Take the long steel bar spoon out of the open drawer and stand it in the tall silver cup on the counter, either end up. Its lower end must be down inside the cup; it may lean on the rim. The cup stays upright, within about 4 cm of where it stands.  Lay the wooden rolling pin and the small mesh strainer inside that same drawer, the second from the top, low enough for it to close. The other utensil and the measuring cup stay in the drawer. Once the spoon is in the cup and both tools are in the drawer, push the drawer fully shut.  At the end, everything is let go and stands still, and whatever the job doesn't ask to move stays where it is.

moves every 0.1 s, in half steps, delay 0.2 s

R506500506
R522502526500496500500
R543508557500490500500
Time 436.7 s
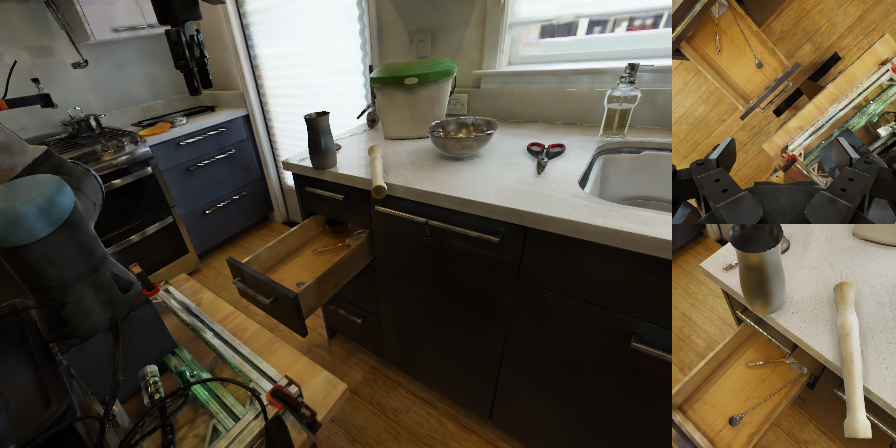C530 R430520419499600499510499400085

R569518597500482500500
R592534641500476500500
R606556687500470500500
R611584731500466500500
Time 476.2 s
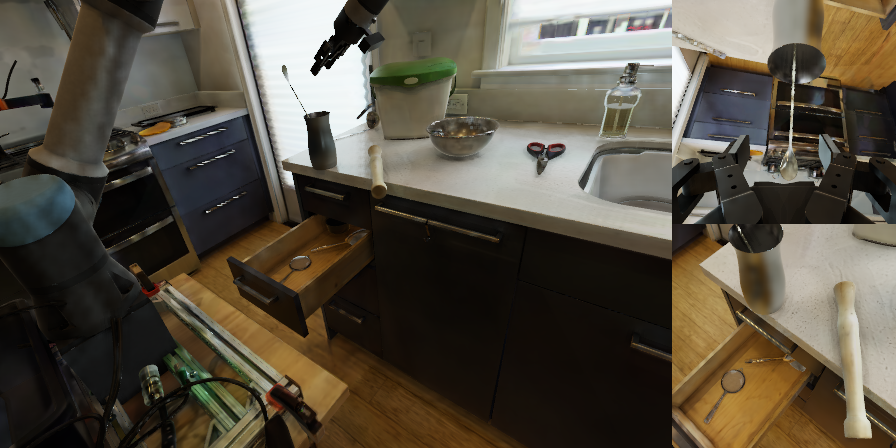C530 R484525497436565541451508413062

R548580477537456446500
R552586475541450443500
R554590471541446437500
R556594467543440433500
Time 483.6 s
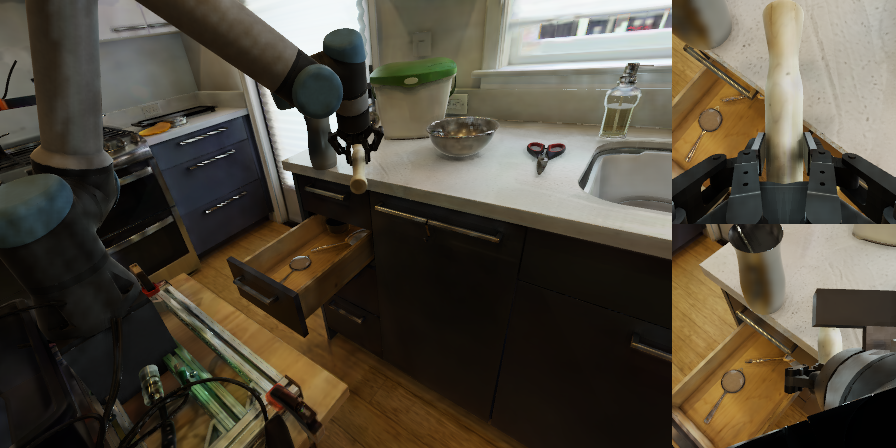C530 R502576453503591541600500492032

hold
hold
hold
hold
R500504500
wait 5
R490502492498502500490
R464510472496510502490
R425520441492522504490
R381530408490534506490
R340540380486544508490
R306548361484552508490
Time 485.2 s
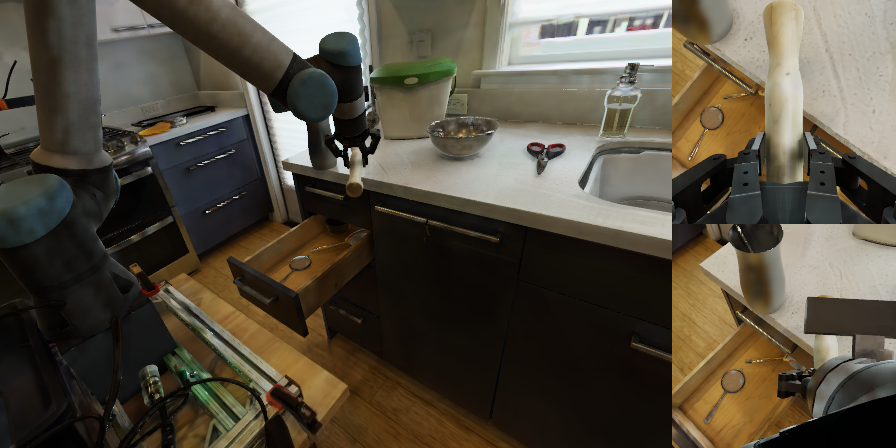C530 R499578450504592539599501488032

R286552355484556508490
R329540388488544504490
R333540396488542504490
R351536412490538502490
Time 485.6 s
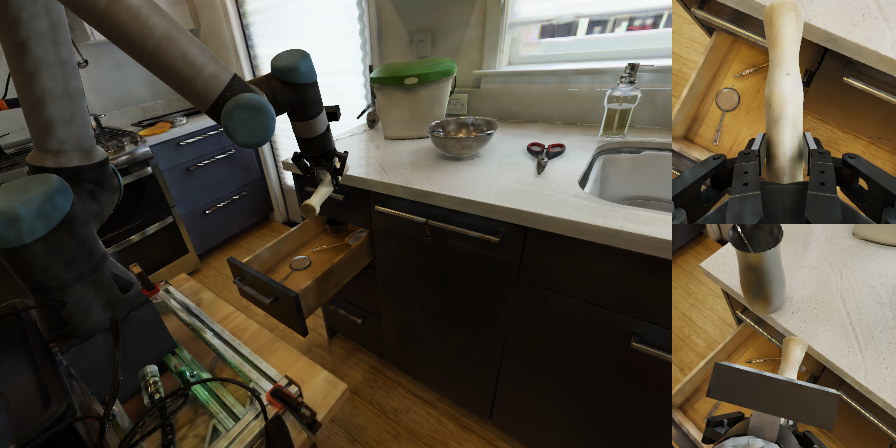C530 R478583435508594532595503469032

R377530428492530502490
R413520449494522502490
R446512467496514502490
R470506482498508500490
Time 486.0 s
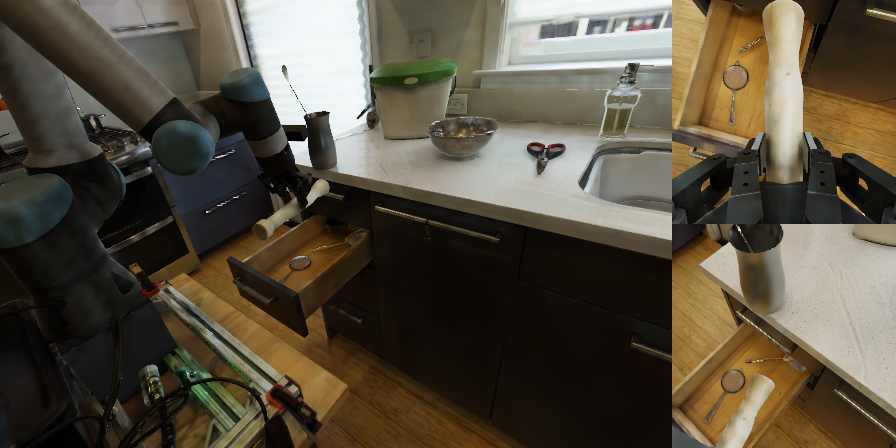C530 R460588424511596527589503454032

R486502490
R492500494
R496500496
hold
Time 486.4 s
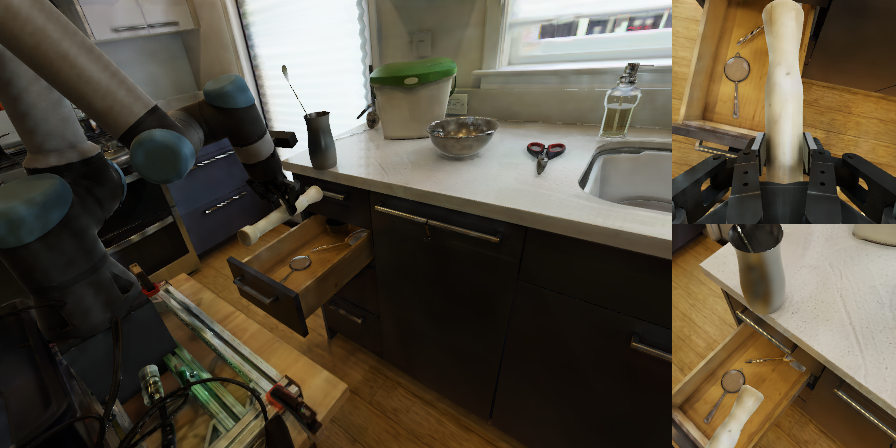C530 R455589422512596525587503450032

hold
hold
hold
hold
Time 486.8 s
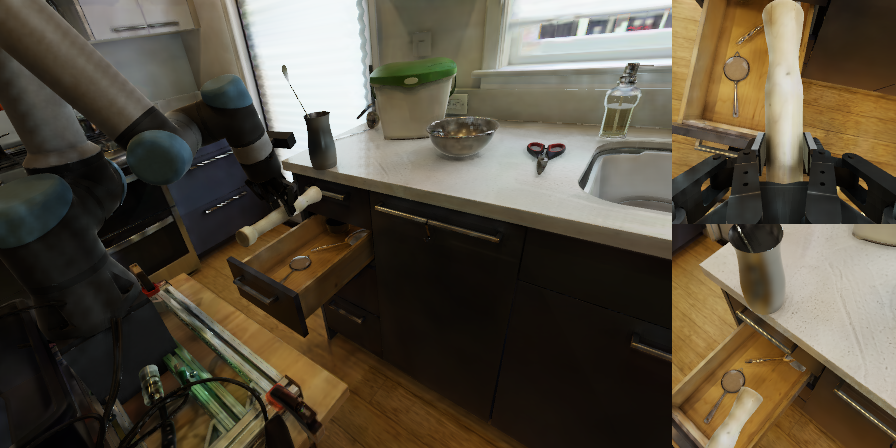C530 R455589421512596525586502450032

hold
R504502504
R514512512498502502490
R528530526498506504490
R543554547496510504490
R557582567494516506490
R563612585492520506490
R561642603492522506490
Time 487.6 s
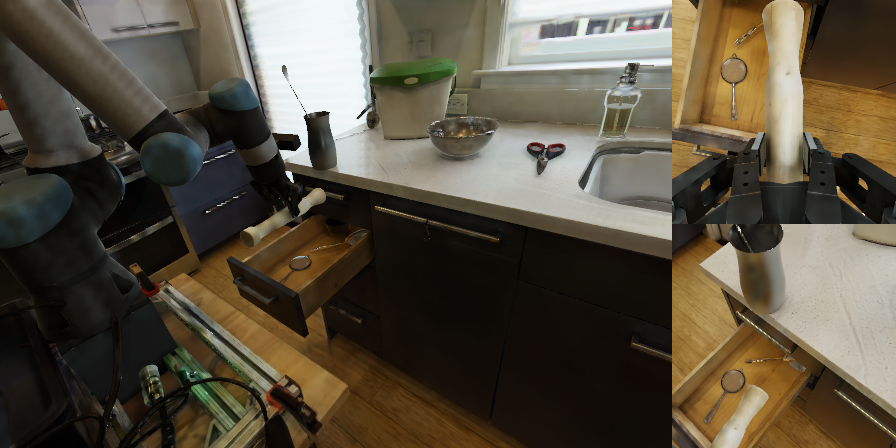C530 R457592423512596524585503448032

R553672615492524506490
R536698622492526504490
R516718622492526504490
R496728618492526502490
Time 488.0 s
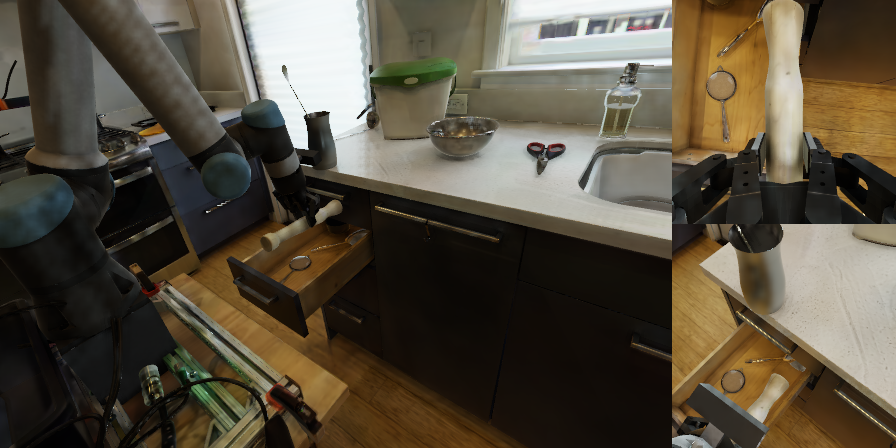C530 R465607434511597520580503440032

R479724606494524500490
R465708590494522500490
R461678570496518500490
R463636550496514500490
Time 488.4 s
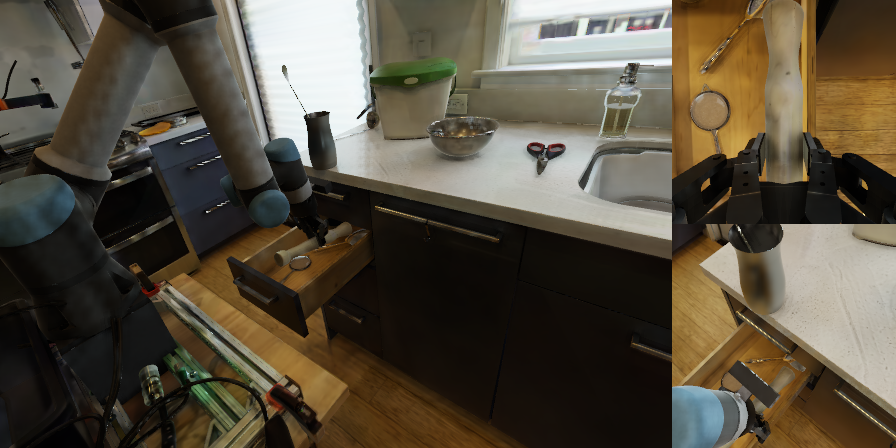C530 R466633448512598515573502432032

R474592532498508500490
R482556518
R490530510
R494516504
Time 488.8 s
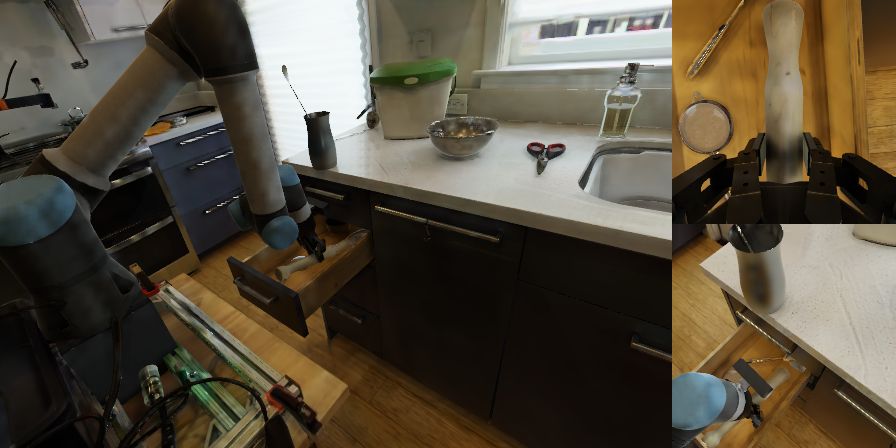C530 R462650455513598513568500427032

R496510502
R496506502
R498506502
R498504502
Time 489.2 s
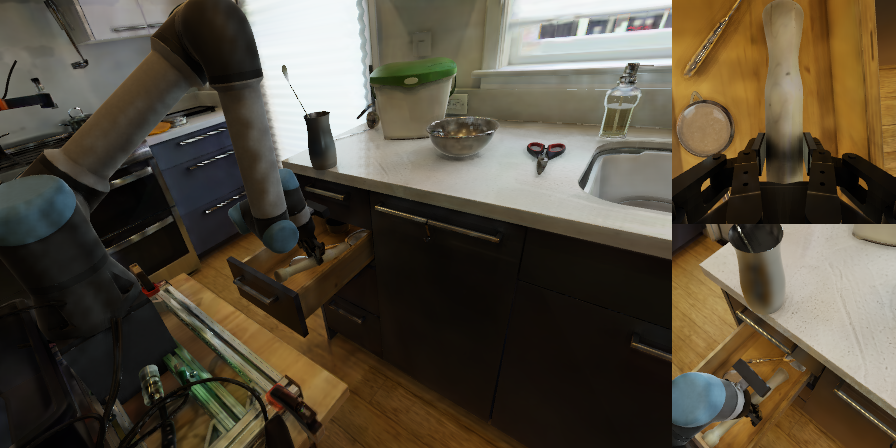C530 R461653456513598513568500427032

hold
hold
hold
hold
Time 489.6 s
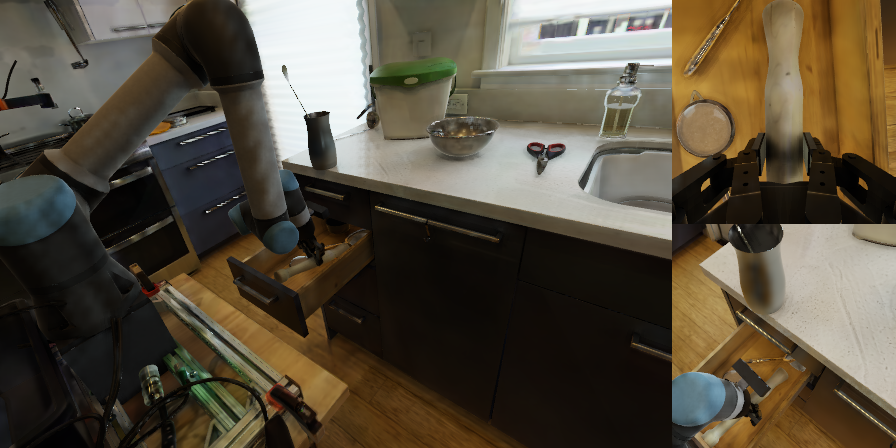C530 R461653456513598513568500427032

hold
R502510502504500494490
R502522504510500488490
R502534506514500484490
R502536506516500482490
R500540506518500482490
R500542504518502480490
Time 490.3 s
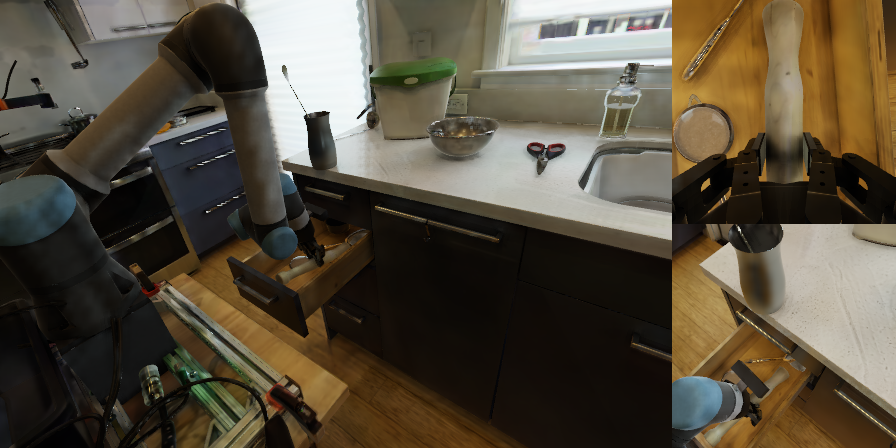C530 R461655457517597516568500427032

R500544504520502480490
R500540504518502482490
R500534504514500486490
R500528502508500490490
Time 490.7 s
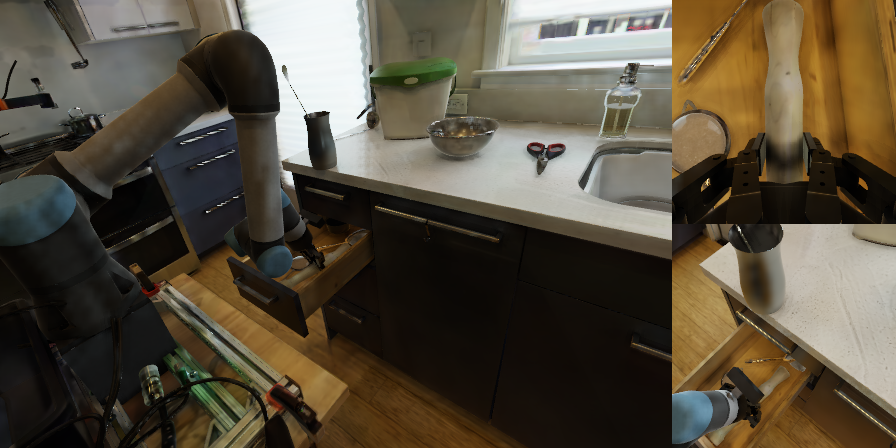C530 R462660458525594523568500427032

R500518500504500494514
R502512500502500498508
R500506500502500500518
R498506498500500502518
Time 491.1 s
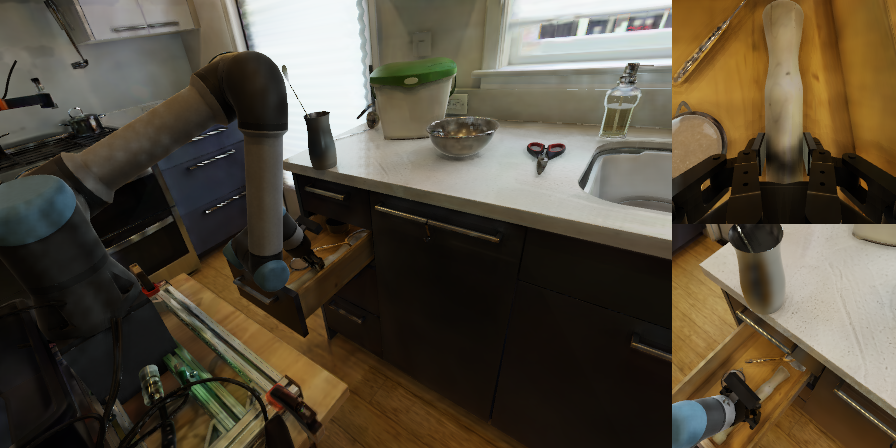C530 R462664458530591527568500427032

R494494494500500502514
R494482492500500502509
R484454482
R474428474498500502500
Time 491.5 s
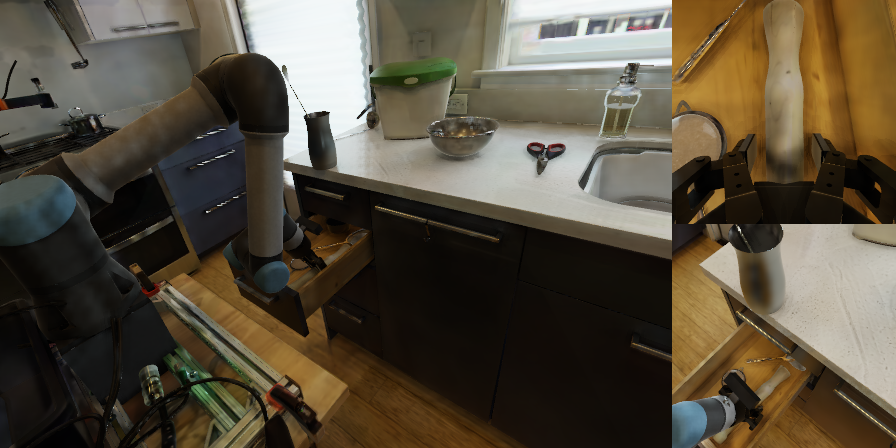C530 R462664458530591528568500427050

R453406459494498506494
R435392445490498510494
R413388429486496514491
R397386419482494518492
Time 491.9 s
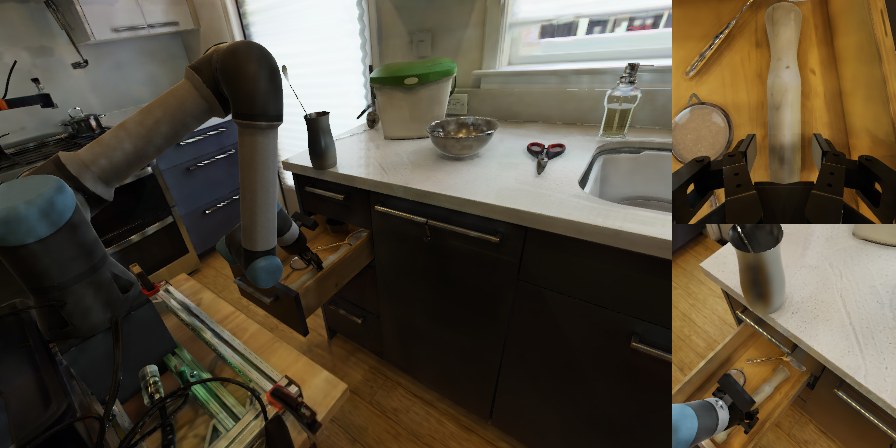C530 R458657455528592527568500427050

R385386411480494520494
R409414429484496516494
R405414427484496516500
R403412425484496516493
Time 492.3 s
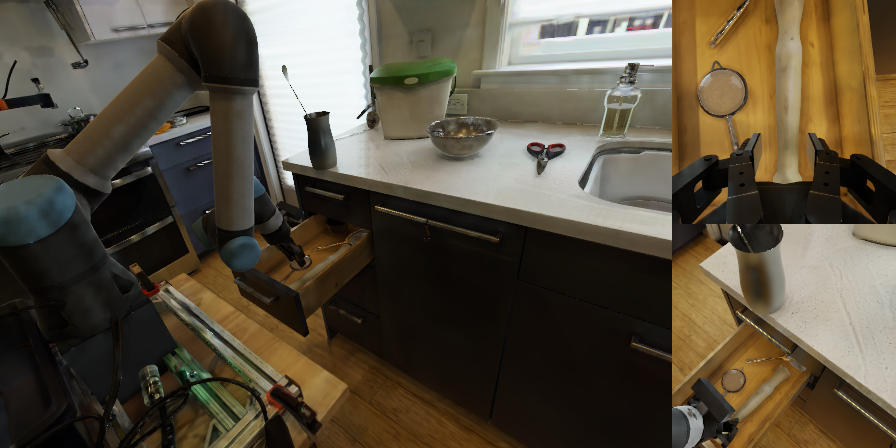C530 R447644446522595521570500428042

R393404417482494518500
R383398410480494520493
R407420429484494516493
R403418427482494518500
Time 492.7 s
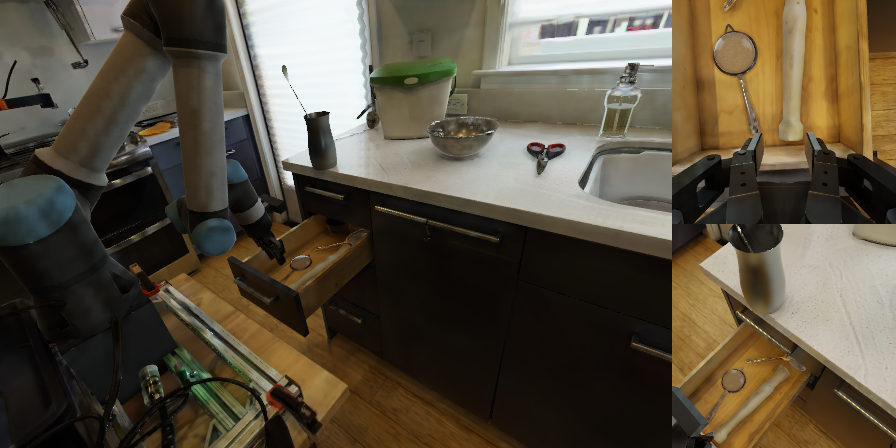C530 R435634438514598514571500430037

R403418425482494518500
R397412421482494518500
R407420429484496516500
R419432439486496514500
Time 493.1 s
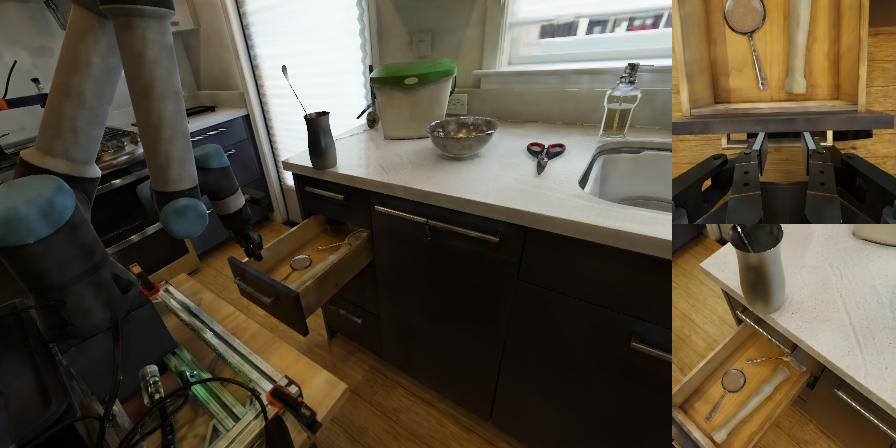C530 R424624429507600507573500431031

R445454457490498510500
R464470472494498506500
R480484484
R488490492
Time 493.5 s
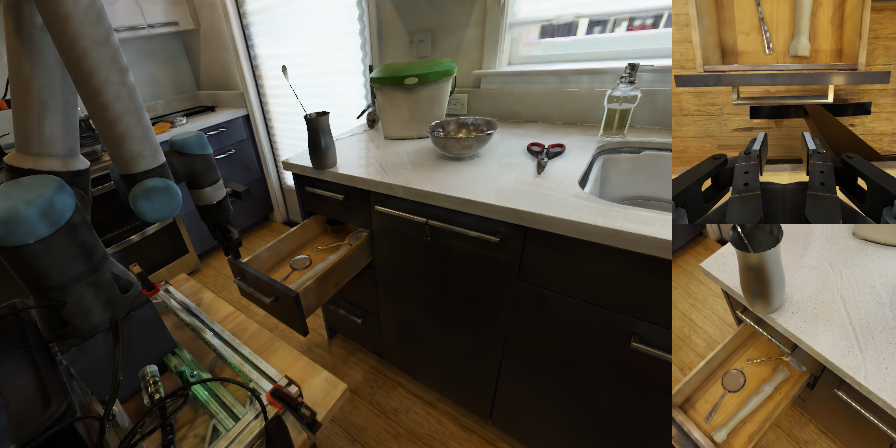C530 R414616421501600501574500432031

R494494496
R496496496
R498498498
hold
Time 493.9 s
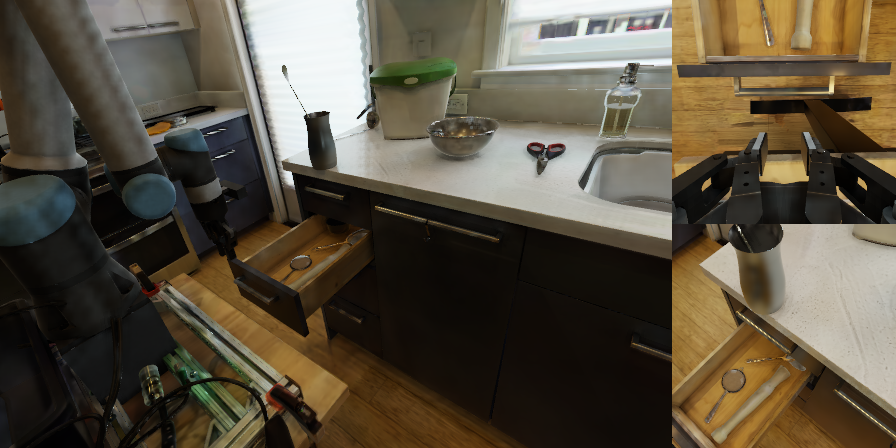C530 R412614420500600500574500433031

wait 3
R502506502
R508520504
R514540508
R520566510
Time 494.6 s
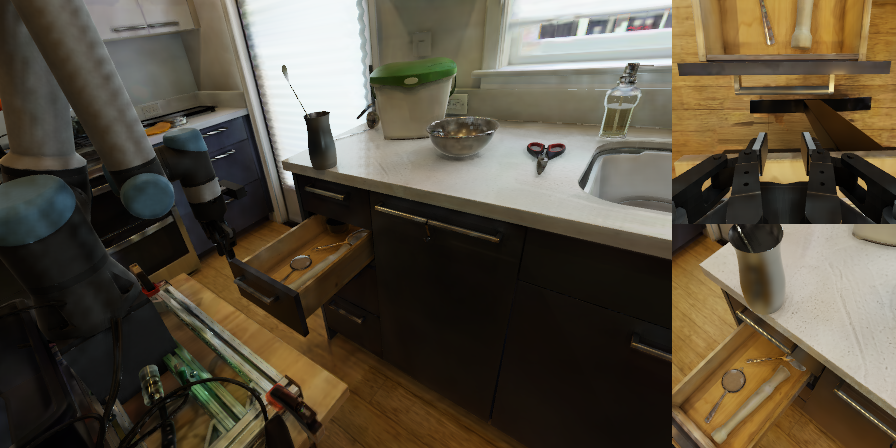C530 R412614420500600500574500433031

R522592512
R520616510
R514634506
R504644500
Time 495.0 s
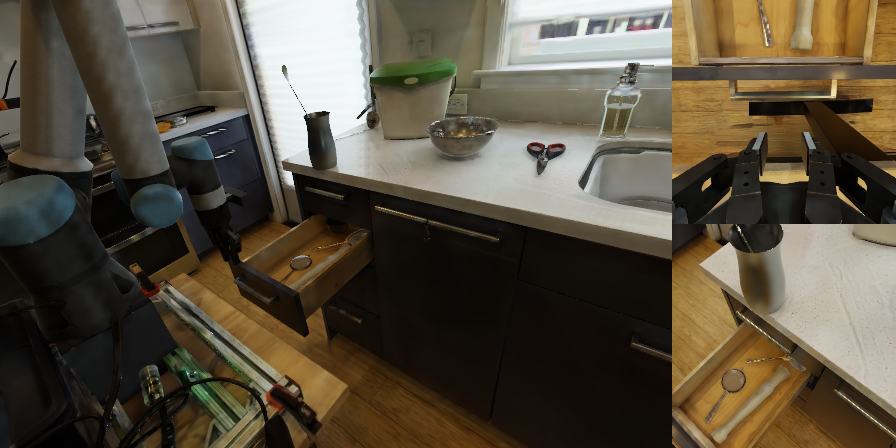C530 R414621421500600500574500433031

R492644492
R482636486
R478618484
R480590486
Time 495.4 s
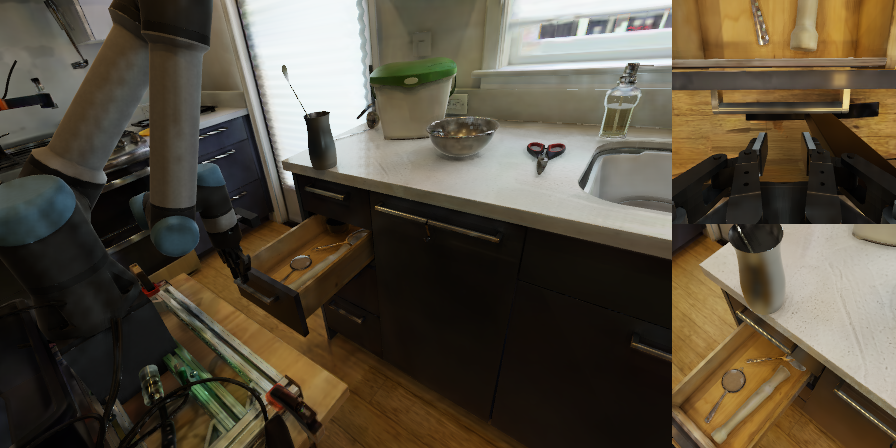C530 R415637421500600500574500433031

R484560490
R490536494
R496520496
R498512498
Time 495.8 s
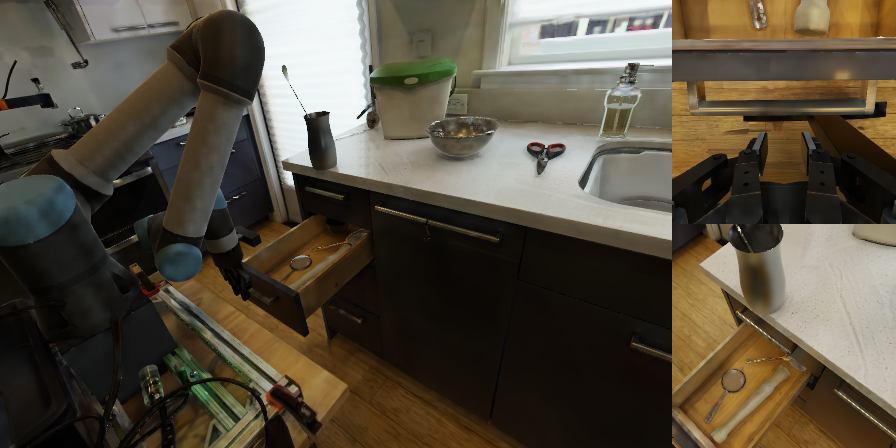C530 R412648419500600500574500433031

R500508500
R502504500
hold
hold
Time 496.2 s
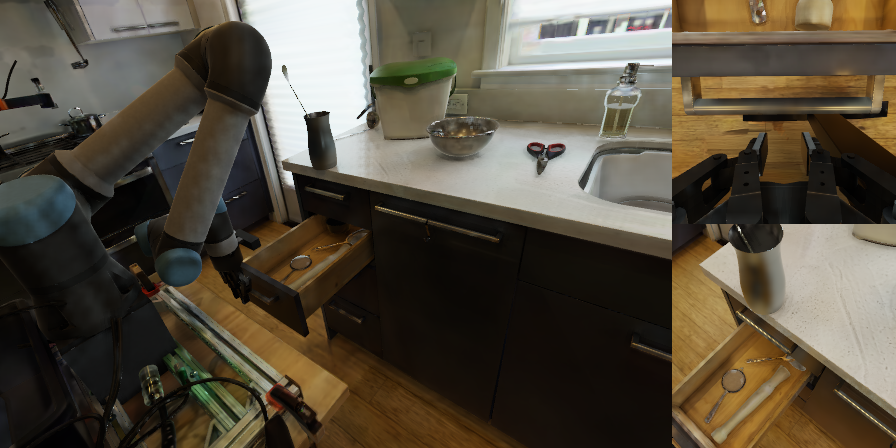C530 R412650419500600500574500433031

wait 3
R506502508
R516506518
R516506518
R522504524
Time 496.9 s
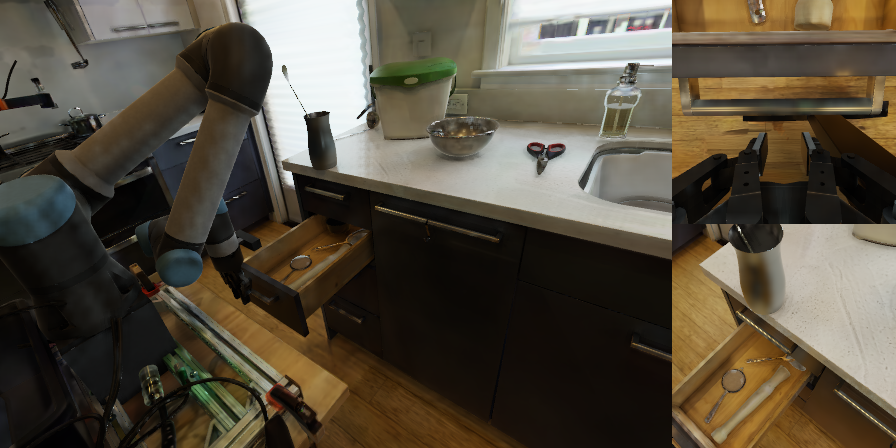C530 R412650419499600500574500433031

R526502528
R528500532
R532500536
R534498538
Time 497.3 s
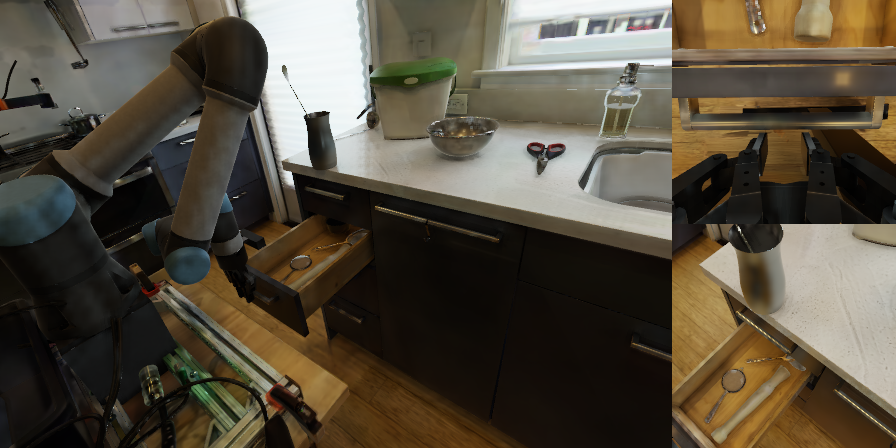C530 R414651421499600500574500433031

R533498540
R535498540
R535498540502500496500
R535498540506500494500
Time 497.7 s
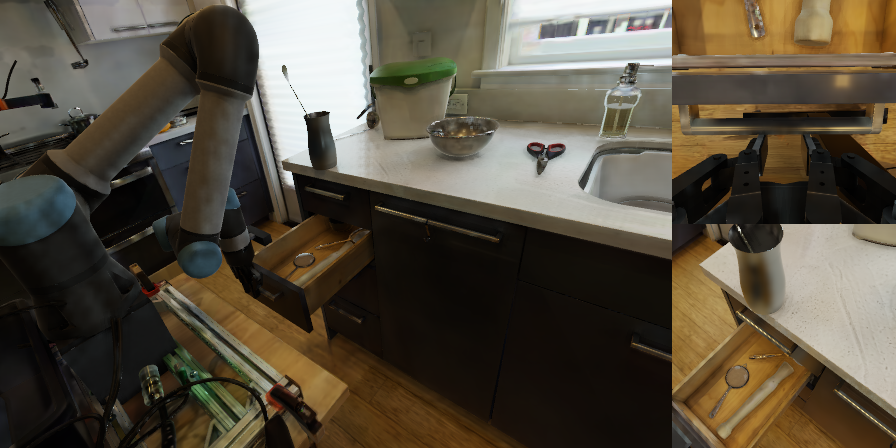C530 R418651425499600500574500433031

R535498542508500492500
R535500542508500492500
R535500542510500492500
R535500542510498490500
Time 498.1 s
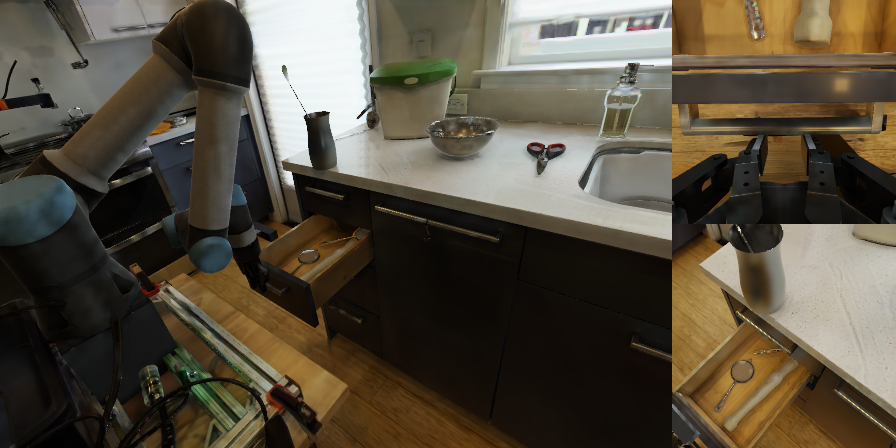C530 R422652430501600501574500433031

R535498542510498490500
R535498542510498490500
R533500542510500490500
R533500542510500490500
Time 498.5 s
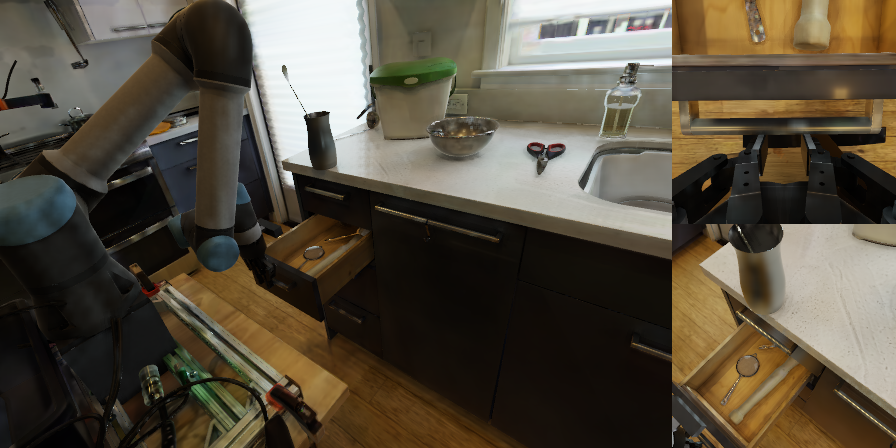C530 R426652434504600505574500433031

R533502542510500490500
R533502542512500492500
R533502542512500492500
R531502540512500492500
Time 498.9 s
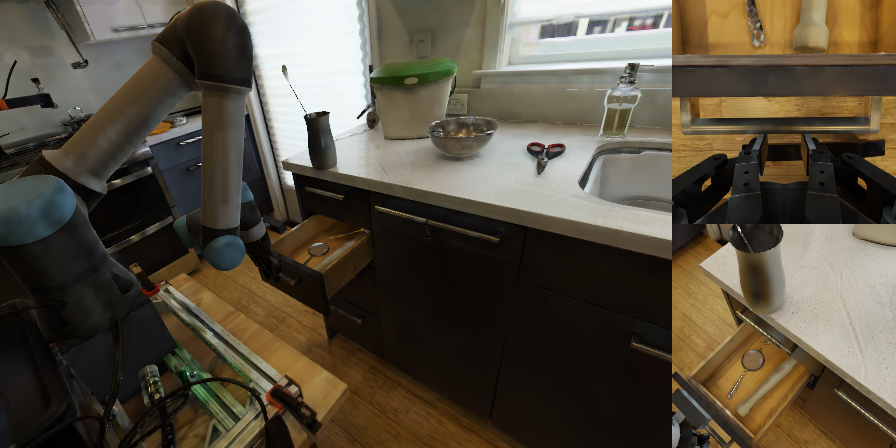C530 R430652439508599508574499433031

R531502540510500492500
R531502540510500490500
R531502540510500490500
R531504540512500490500
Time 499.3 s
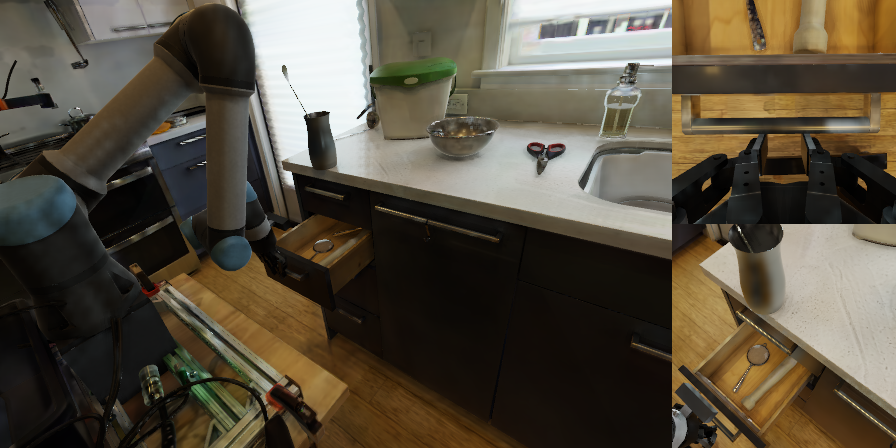C530 R435652443511599513574500433031

R531504540512500490500
R531504540512500490500
R531504540512500490500
R531502540512500490500
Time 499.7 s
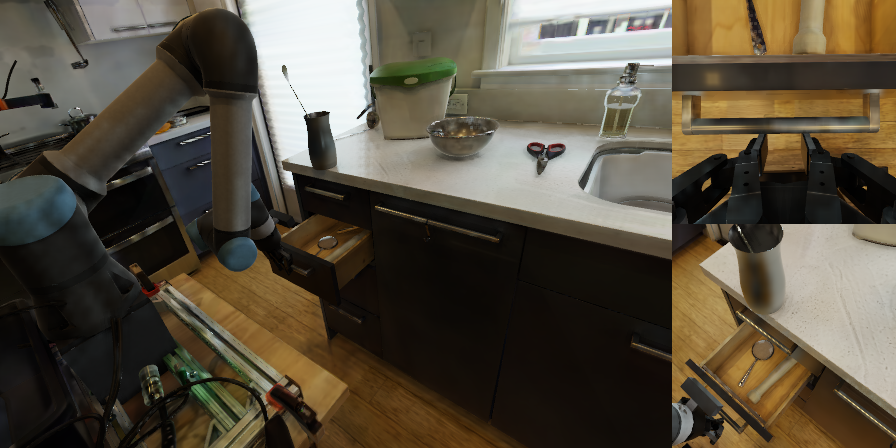C530 R439652448515597517574500433031

R531502540512498490500
R531502540512498490500
R531502540512498490500
R531504542512500490500
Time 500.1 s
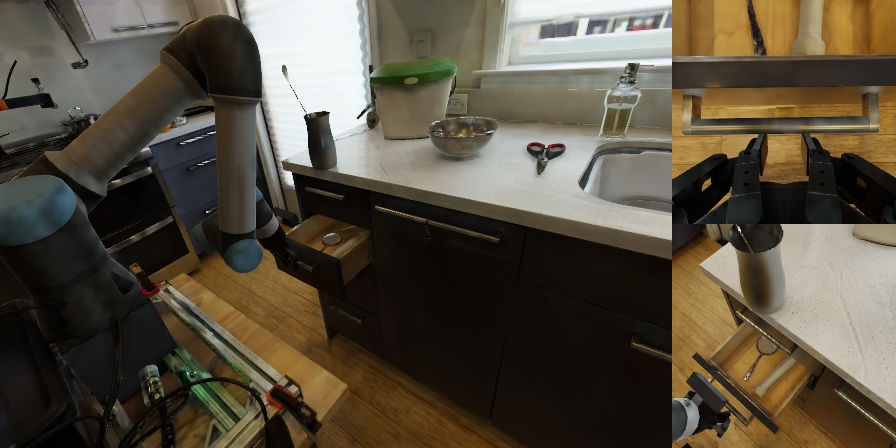C530 R443652452519596521574500433031

R531504542512500488500
R531504540512500488500
R531504540512500488500
R531502540512500490500
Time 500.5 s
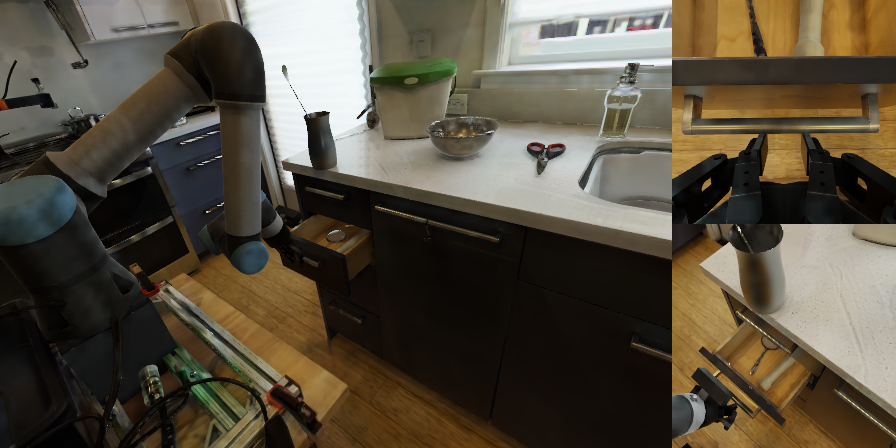C530 R447653457523594526574500433031

R531502540512500490500
R531502540512500490500
R531502540512500490500
R531502542512498490500
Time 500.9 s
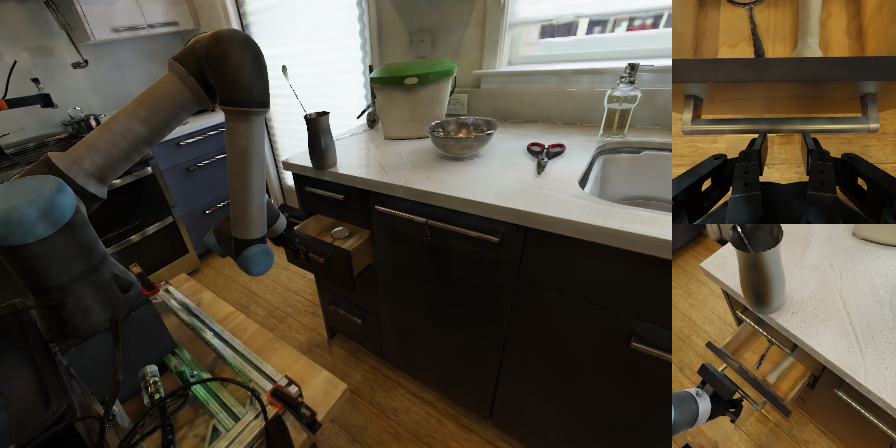C530 R451653461528591530574500433031

R529504540512498490500
R529504540512498490500
R529504540514500488500
R529504540514500488500
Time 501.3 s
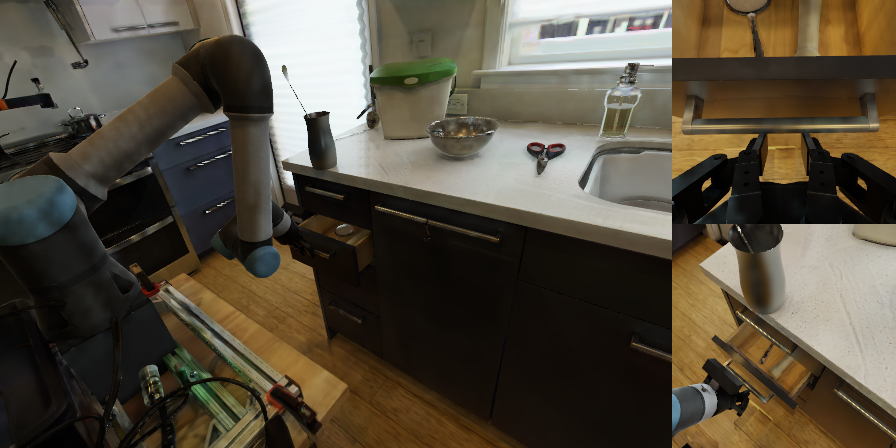C530 R455653466531589534574500433031

R531502542514500488500
R531502542512500490500
R531502542512500490500
R529502540512500490500
